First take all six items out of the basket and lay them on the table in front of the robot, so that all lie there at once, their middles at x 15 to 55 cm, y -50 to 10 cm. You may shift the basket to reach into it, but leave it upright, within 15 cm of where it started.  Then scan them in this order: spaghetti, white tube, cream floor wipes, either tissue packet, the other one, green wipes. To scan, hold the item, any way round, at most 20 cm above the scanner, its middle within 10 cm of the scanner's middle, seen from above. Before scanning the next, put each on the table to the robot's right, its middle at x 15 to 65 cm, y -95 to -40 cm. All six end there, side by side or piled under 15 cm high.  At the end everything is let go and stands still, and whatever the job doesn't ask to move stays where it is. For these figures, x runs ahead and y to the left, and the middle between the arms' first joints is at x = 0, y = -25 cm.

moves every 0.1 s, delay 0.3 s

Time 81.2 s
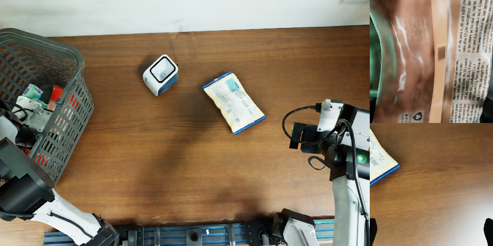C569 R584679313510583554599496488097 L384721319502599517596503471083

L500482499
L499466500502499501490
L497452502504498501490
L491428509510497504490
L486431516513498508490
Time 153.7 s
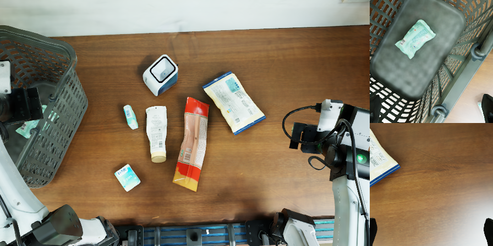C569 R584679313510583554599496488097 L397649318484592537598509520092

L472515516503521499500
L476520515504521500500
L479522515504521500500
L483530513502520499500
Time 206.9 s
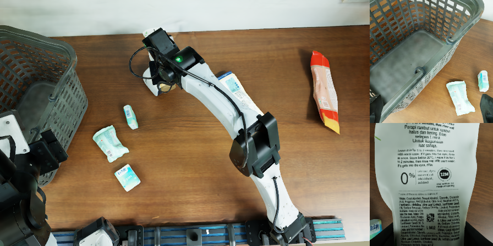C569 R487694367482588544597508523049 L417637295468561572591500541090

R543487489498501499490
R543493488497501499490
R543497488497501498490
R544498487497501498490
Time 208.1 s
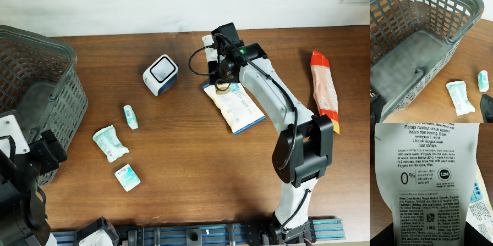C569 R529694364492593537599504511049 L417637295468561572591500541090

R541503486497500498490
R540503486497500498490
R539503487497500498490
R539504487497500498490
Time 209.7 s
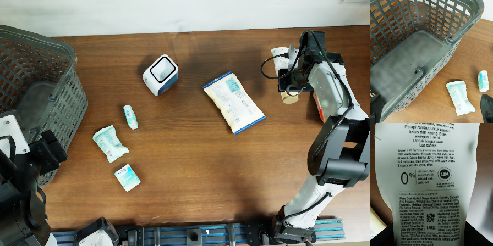C569 R585705361505596528600495498049 L417637295468561572591500541090

R508535486494499500490
R505531486494499500490
R502527485494499501490
R499525486495500501490
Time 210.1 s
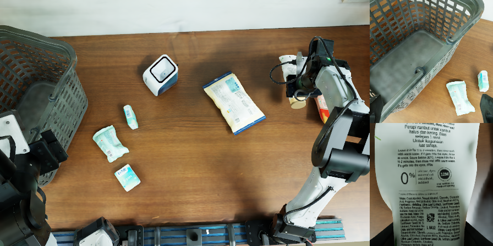C569 R592715361507597525600494498049 L417637295468561572591500541090

R497523486495500501490
R496522486495500501490
R496521486495500501490
R496521486495500501490
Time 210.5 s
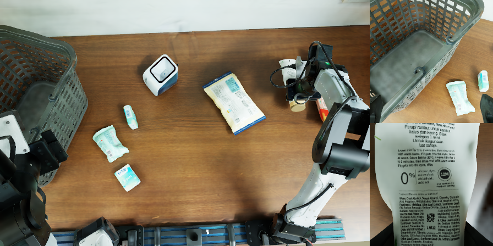C569 R593720361507597524600494498049 L417637295468561572591500541090

R496521486495500501490
R496519486495500501490
R496516486495500501490
R496513486496500501490
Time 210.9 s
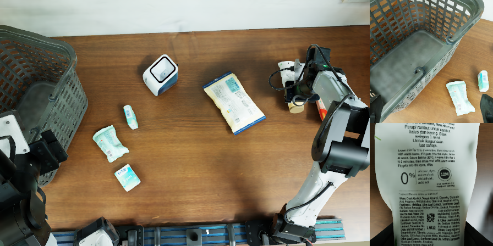C569 R593722361507597524600494498049 L417637295468561572591500541090

R496512487496500501490
R496512486496500501490
R497507490497500501490
R498504494
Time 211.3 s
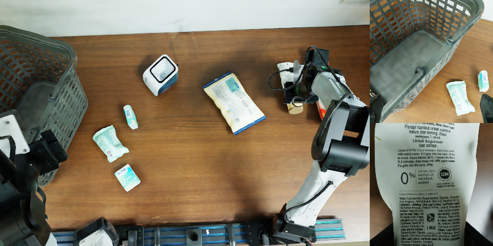C569 R593725359506597523600494498049 L417637295468561572591500541090

R499501498499500500528
R499500499499500500528
R499500499500499500522
hold
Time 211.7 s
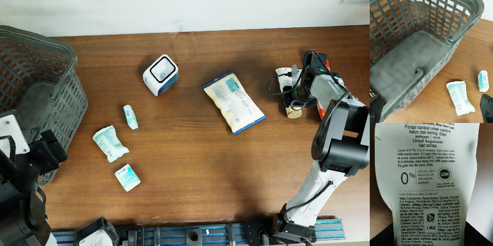C569 R593726357506598521600494498064 L417637295468561572591500541090

hold
hold
hold
hold
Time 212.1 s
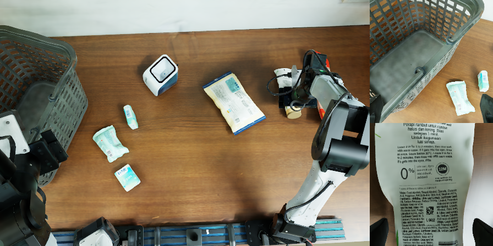C569 R592726357506598520600494498076 L417637295468561572591500541090

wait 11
R500486501
R501474502500500499500
R500452503501501500500
R501432510506502501500
R497423508512507507500
R491427501514511513500
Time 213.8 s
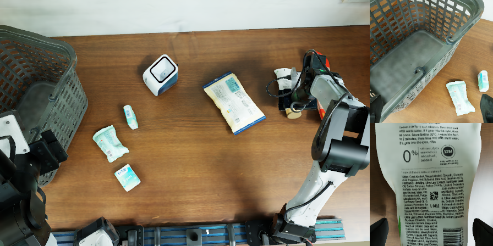C569 R591722353504599513600496499076 L417637295468561572591500541090

R486447491513514518500
R485463487512516521500
R482481481509516523474
R480491478508516524475
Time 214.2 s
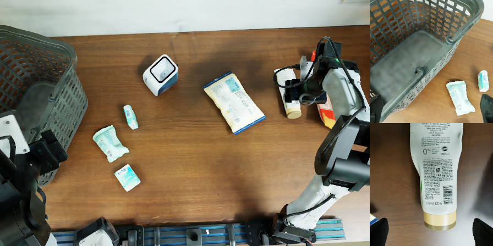C569 R589701352495596526599507492076 L417637295468561572591500541090

R479495478507516525488
R478495478507516525500
R479496479508516525500
R478498479508516526500
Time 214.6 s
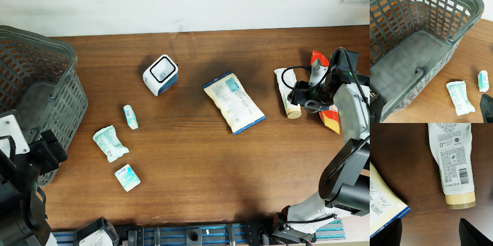C569 R584699345481592535594527481051 L417637295468561572591500541090

R478500478507516526500
R478501478506516527500
R478503478505515527500
R478504479505515527500
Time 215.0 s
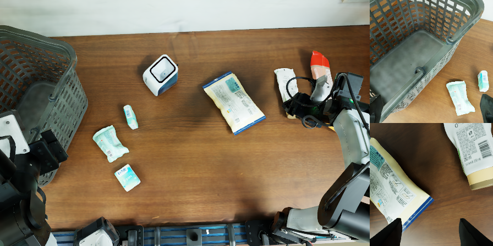C569 R577700337467580550581552471051 L417637295468561572591500541090

R477506479505515527500
R477507479505515528500
R477510479504515529500
R477513480502515529500
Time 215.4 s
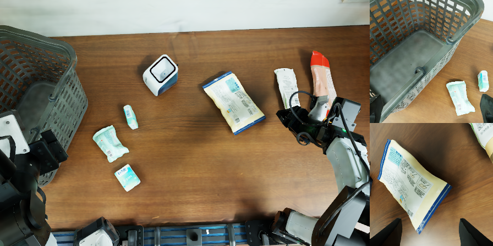C569 R572703331460567562565569468051 L417637295468561572591500541090

R475518482501514530500
R475521486500513529500
R479519488495510525500
R482523494490507520500
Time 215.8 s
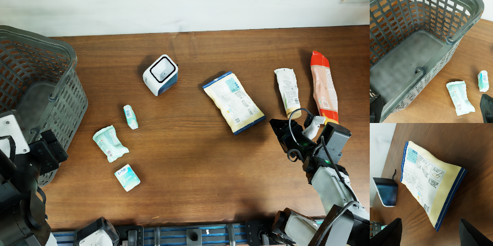C569 R566706327457548576544585471051 L417637295468561572591500541090

R487519503492505513500
R491519507493504509500
R495520505493505507500
R497517505494505505500
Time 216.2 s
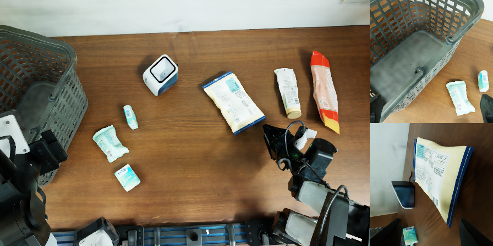C569 R559710325453538580526592472051 L417637295468561572591500541090

R497516504495504504500
R498514504495504503500
R498514504495504503500
R498513504496504502500
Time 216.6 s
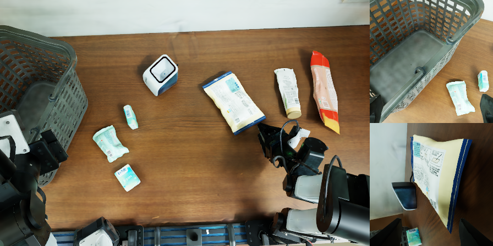C569 R557713327453537580522593470051 L417637295468561572591500541090

R499512504496503502500
R500510502496503502500
R501507502497503501500
R501505501497502501500
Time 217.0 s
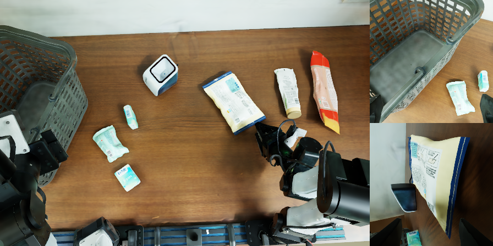C569 R555716328453537580520593468051 L417637295468561572591500541090

R502506501497502501500
R502505501497502501500
R502505501497502501500
R502504501
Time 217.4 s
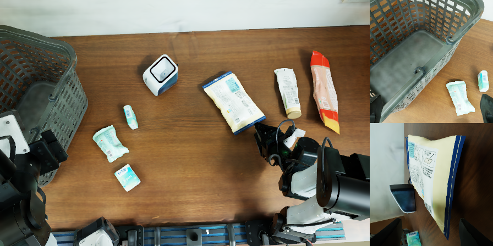C569 R555716329453537580519593468051 L417637295468561572591500541090

R501503501
R501502502
hold
hold
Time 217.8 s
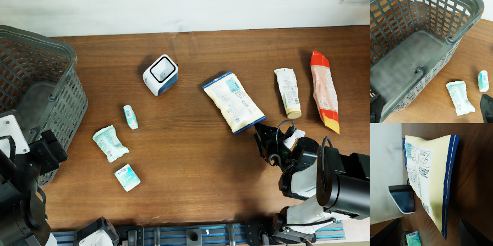C569 R555717328454539580518592465051 L417637295468561572591500541090

R500498502
R500498502
R500498502
R500498502
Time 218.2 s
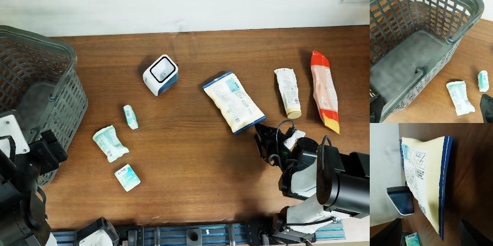C569 R556718328454539580518592465051 L417637295468561572591500541090

R500498502
R500498501
R499499501
hold
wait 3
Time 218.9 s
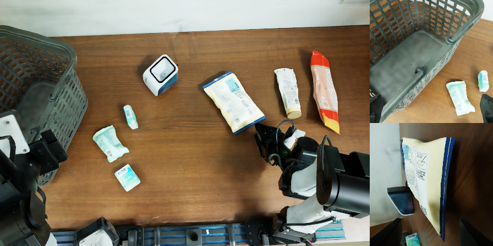C569 R555718329454539580518592465051 L417637295468561572591500541090

R495508511
R489517521
R489523521
R490518521497503500500
R491509521498503500500
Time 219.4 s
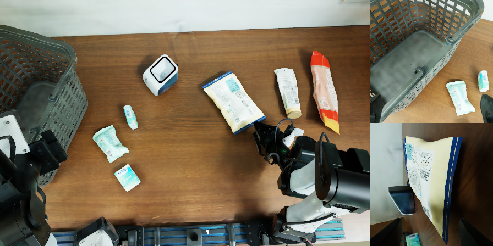C569 R552720333452537579519593468051 L417637295468561572591500541090

R492504522499503500500
R495505518498503500500
R497507511497503500500
R498506508498503500500
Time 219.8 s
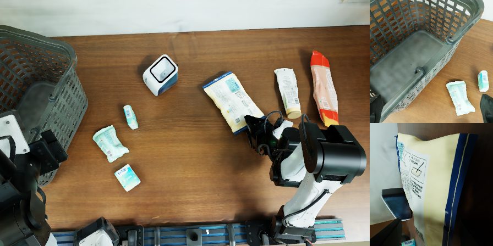C569 R548722340452537580519593468051 L417637295468561572591500541090

R498505507498502500500
R498505507
R498504507
R497505506
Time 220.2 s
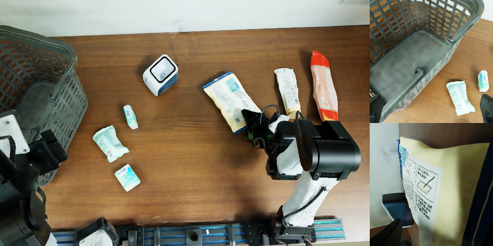C569 R547723344453538580519593467051 L417637295468561572591500541090

R497505506
R498505504
R499504502
R500504501
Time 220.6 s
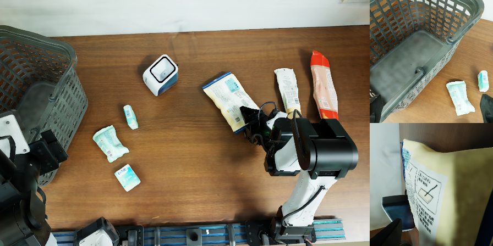C569 R545723347454538580519592467051 L417637295468561572591500541090

R500504500499501500460
R501504500499501500460
R500503499499500500468
R500503499499500500470
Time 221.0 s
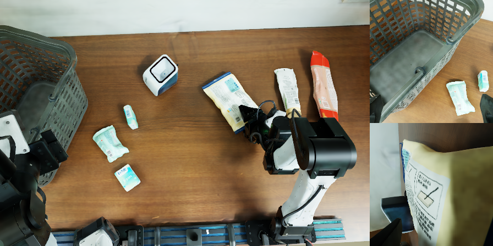C569 R545723347454539580519592466033 L417637295468561572591500541090

R500503499499500500471
R500503499499500500472
R500503499499500500472
R500502499
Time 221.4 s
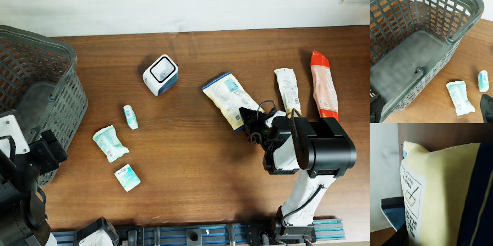C569 R545723347454539580518592466029 L417637295468561572591500541090

R500502499
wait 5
R500492499
R500483499
R500467502501501501490
R500456502504501502490
R496438509508502505490
R492421517513502508490
R482413524516501510490
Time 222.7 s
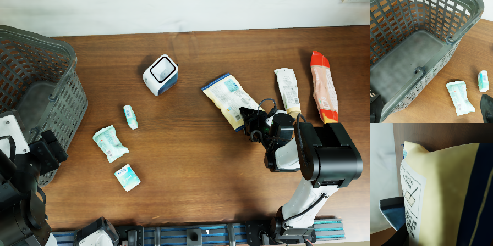C569 R545720346455545577517589458029 L417637295468561572591500541090

R486430522516500508490
R481433521514500509490
R470441519510498509490
R455433523511496510490
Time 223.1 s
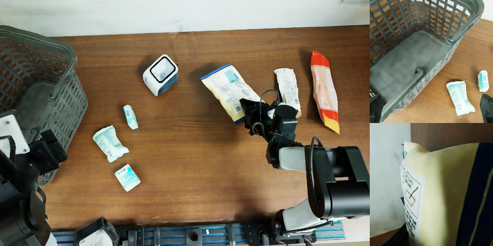C569 R541704350453537580512593465029 L417637295468561572591500541090

R467439519513497508490
R472448516511498506490
R473457515509498505490
R469456516509497505490
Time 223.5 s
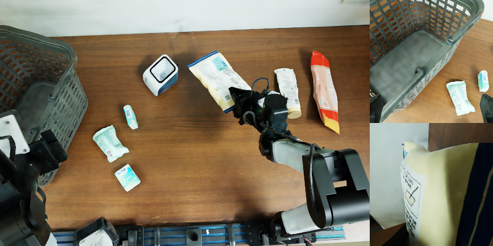C569 R528695355446532578507594466029 L417637295468561572591500541090

R464459517508495505490
R463467516506495504490
R465470515506496504490
R464469514506495504490
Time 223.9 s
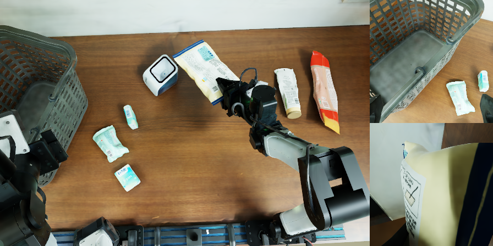C569 R519689358442529576506595468029 L417637295468561572591500541090

R462468515506495504490
R464468515506495504490
R467469514506496504490
R472470512506496504490
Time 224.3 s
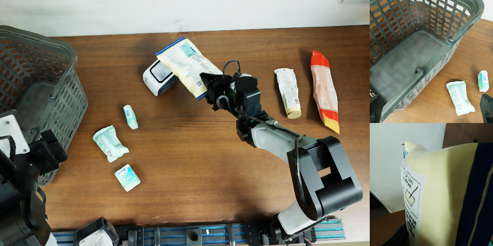C569 R504687361436530571507594467029 L417637295468561572591500541090

R476470511506497504490
R482471510506498504490
R485471509507498504490
R487471508507498504490
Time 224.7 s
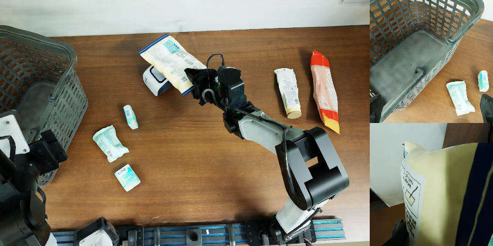C569 R495687364433531567508594466029 L417637295468561572591500541090

R488472507506499503490
R489472507506499503490
R489471507507499504490
R489471508507499504490
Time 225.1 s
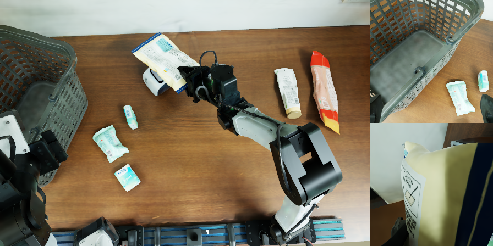C569 R491686364432531566509593466029 L417637295468561572591500541090

R490471507506498504490
R492471506506499504490
R495471505507499504490
R496472505507499504490
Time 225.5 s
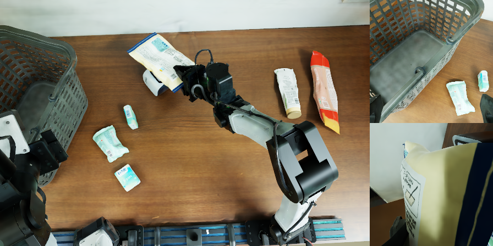C569 R488686365431531565510593465029 L417637295468561572591500541090

R497472505507499504490
R497472505507499504490
R497471504507499504490
R498474504506500504490
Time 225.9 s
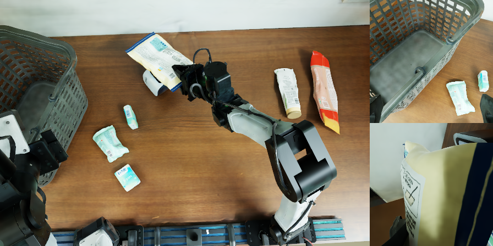C569 R488686365431531565510593465029 L417637295468561572591500541090

R499480502505500503490
R500485500503500502490
R500488499
R500489499
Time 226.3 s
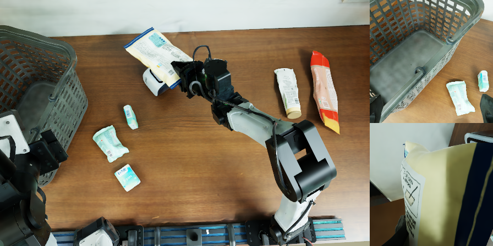C569 R487682367430527566508595469029 L417637295468561572591500541090

R500490499
R501491499
R500495499
hold
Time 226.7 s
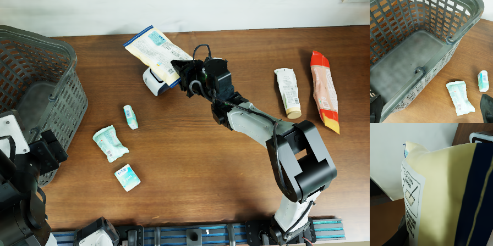C569 R487681367430526566507595470028 L417637295468561572591500541090

hold
R500502500
R500502500
R500502500
